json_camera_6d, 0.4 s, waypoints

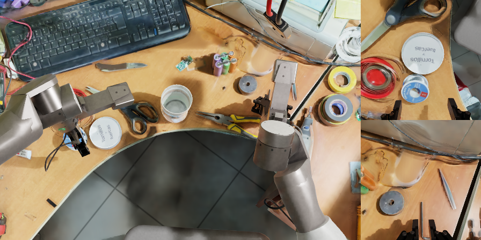R 215 -48 1259, 12 -38 92, 98 20 -5, 15. L -234 35 1213, 0 26 97, 42 88 -24, 70. Camera 1264, 0 -26 -97
{"right": {"position": [0.215, -0.048, 1.259], "rotation": [0.165, -0.904, -0.395, 0.979, 0.198, -0.046], "gripper": 0.015}, "left": {"position": [-0.234, 0.035, 1.213], "rotation": [0.907, -0.407, 0.113, 0.422, 0.875, -0.236], "gripper": 0.070}}

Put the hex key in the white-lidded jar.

{"right": {"position": [0.215, -0.048, 1.259], "rotation": [0.164, -0.904, -0.396, 0.979, 0.198, -0.047], "gripper": 0.014}, "left": {"position": [-0.233, 0.035, 1.211], "rotation": [0.908, -0.404, 0.112, 0.420, 0.877, -0.233], "gripper": 0.070}}
